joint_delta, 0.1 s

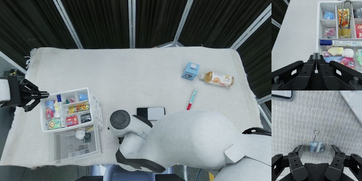R joints -8 21 39 -149 -34 165 99, 329 37 23, -2 9 -100, -99 -15 0, 61. L joints -43 -36 64 -148 2 141 54, 457 336 263, 32 -43 -85, -95 -21 -25, 1. Camera 243 -39 851, 36 -1 -93, -2 -100 1

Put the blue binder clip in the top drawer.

R498494504496501500497501 L500500504498499495501499
